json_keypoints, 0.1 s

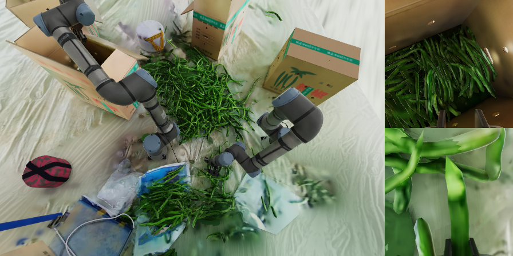R -121 59 24, 9 19 -98, 40 89 20, 18. L 561 823 526, 4 36 -93, 78 58 25, 32. Camera -295 231 1208, 37 -5 -93, -6 -100 3
{"right": {"points": [-131.2, 37.1, 141.6, -128.7, 42.3, 20.2, -113.3, 76.5, 28.0]}, "left": {"points": [556.1, 780.0, 638.3, 580.9, 838.1, 533.0, 540.2, 807.9, 519.8]}}

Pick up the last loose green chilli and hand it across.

{"right": {"points": [-128.3, 34.9, 161.9, -125.6, 40.4, 40.5, -110.3, 74.2, 48.3]}, "left": {"points": [556.1, 780.1, 638.3, 580.7, 838.0, 532.8, 540.4, 808.1, 519.8]}}
